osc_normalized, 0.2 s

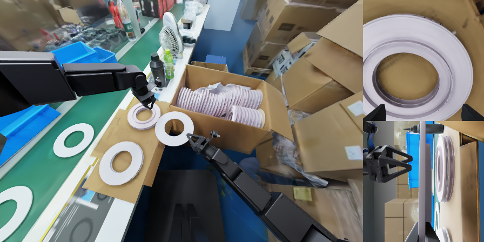R 403 -12 78, 66 75 -1, -1 0 -100, 4. L 568 207 119, 0 3 -100, -74 -68 -2, 63. Base. Camera 218 25 543, 50 0 -87, 0 -100 0

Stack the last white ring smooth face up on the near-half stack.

[0.000, 0.000, 0.000, 0.000, 0.000, 0.000, 1.00, -0.139, -0.315, 0.054, -0.035, -0.022, -0.022, -0.49, 0.000, 0.000, 0.000]
